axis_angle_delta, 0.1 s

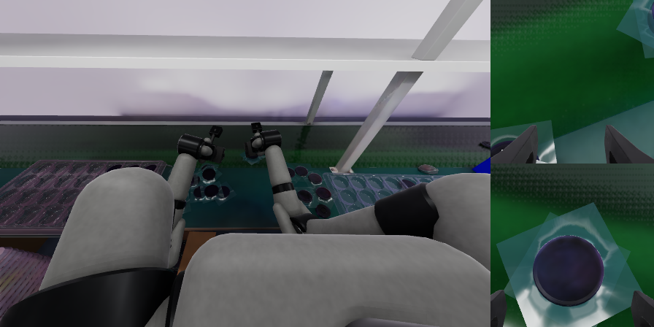R 609 9 82, 65 15 -74, 23 -97 0, 75. L 552 178 98, 63 -22 -74, -33 -94 0, 40. Base. Camera 65 60 556, 69 0 -72, 1 -100 1

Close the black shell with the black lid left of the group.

done
